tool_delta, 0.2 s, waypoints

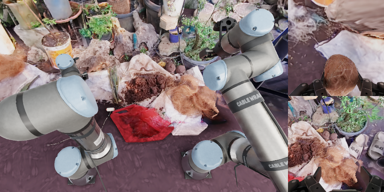R 308 535 568, -1 88 48, 100 -2 6, 88. L -422 824 656, -16 93 32, 87 -2 49, 65. Camera 942, -1 83 56, 100 1 0

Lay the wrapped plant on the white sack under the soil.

L487548526496504514460
